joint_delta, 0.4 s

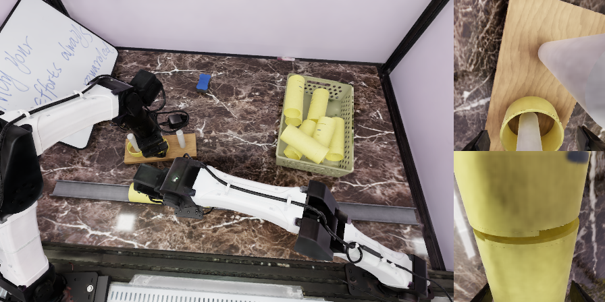R joints 75 151 141 -77 16 -14, 216 72 38, 26 -4 -96, 96 -11 27, 64. L joints -27 122 93 -54 7 40, 375 186 43, 4 -16 -99, -92 -38 3, 72. Camera 0 5 724, 45 -3 -89, -2 -100 2

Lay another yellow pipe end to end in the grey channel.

R510458509468499531502 L500464593388502499501
